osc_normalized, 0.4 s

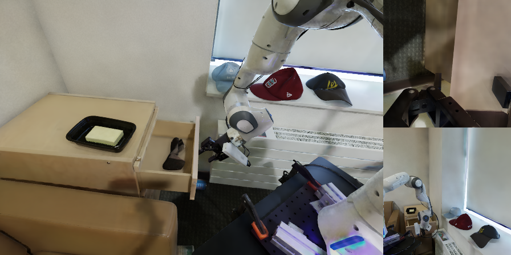R 509 0 -150, 38 51 -77, 45 62 64, 66. Camera 81 410 506, 62 -46 -64, -55 -83 7

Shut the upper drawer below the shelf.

[0.212, 0.289, -0.003, 0.000, 0.000, 0.000, -0.54]
